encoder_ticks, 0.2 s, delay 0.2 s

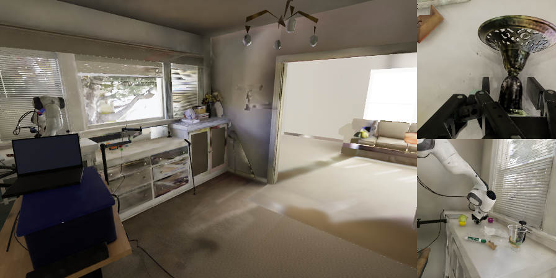R joints -8 8 19 -129 59 125 58, 499 256 27, -5 73 -68, 100 7 0, 49. Camera -2048 -81 601, 79 -56 -25, -58 -82 0
1961,2135,2269,576,2717,3476,2702,49

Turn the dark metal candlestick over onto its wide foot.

1961,2135,2269,576,2717,3476,2702,5
